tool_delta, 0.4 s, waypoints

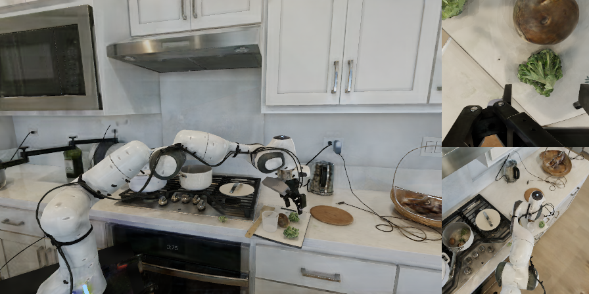R 323 448 895, 22 97 11, -42 0 91, 70. Camera 515, 0 18 98, 100 1 0

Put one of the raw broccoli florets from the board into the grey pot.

R509499545500498500501
